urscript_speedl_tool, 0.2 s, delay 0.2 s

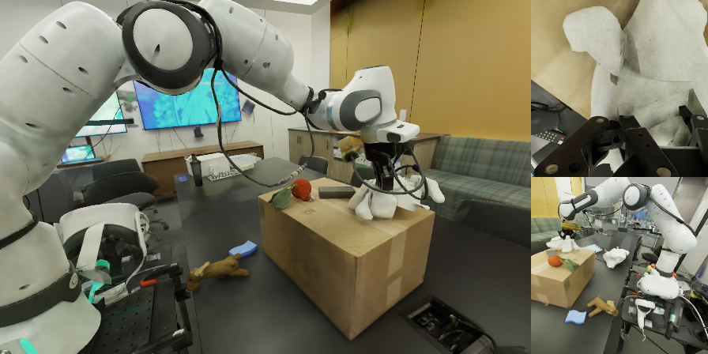R 333 263 597, 21 97 9, 22 -14 96, 39. Camera 596, -2 30 95, 100 7 0

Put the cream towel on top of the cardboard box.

speedl(in_tool([0.005, -0.004, 0.027, 0.00, 0.00, 0.00]), a=5)
rq_move(249)
